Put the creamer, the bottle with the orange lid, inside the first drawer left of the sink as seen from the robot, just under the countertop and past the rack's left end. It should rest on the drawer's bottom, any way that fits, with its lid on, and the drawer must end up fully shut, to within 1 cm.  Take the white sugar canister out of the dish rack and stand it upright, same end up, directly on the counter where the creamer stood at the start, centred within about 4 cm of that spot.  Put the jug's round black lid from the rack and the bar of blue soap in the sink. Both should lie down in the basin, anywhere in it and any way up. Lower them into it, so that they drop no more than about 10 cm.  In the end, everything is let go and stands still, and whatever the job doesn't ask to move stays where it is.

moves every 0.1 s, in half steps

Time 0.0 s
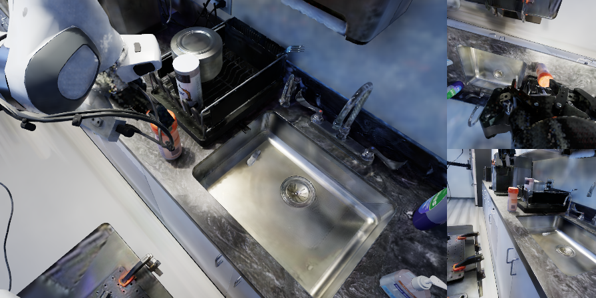C557 R464630348520597513417510554083e410554228

R492528495493494494500
R482556488487486490500
R475580484482480486500
R481566490486482486500
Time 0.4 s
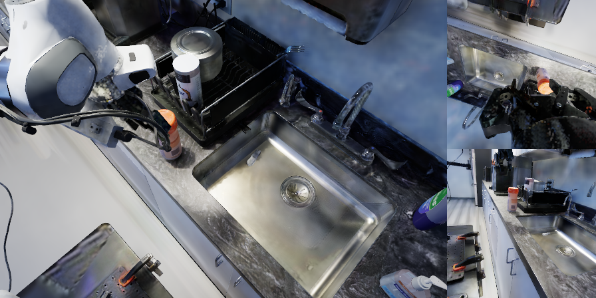C557 R461638346523597507414516549083e410553228

R483568489486482486494
R485570489485482484494
R480580488483478483495
R484564493488484485500
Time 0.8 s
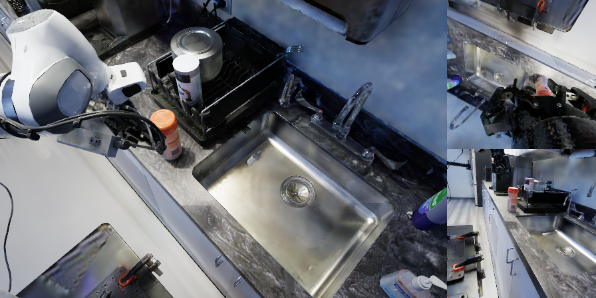C557 R458648343529596501411526538077e410553231

R483568494488484485500
R482572492485482484500
R477582490483480483500
R483564494489484487500
